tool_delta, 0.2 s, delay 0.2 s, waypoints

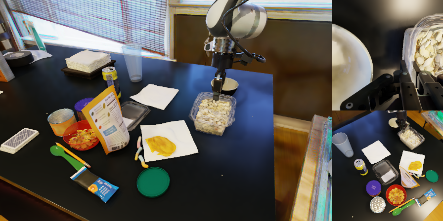R 185 406 632, -10 95 -28, -35 -30 -89, 9. Camera 463, -2 59 81, 100 3 0

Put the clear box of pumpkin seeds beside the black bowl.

R504497503502499500491
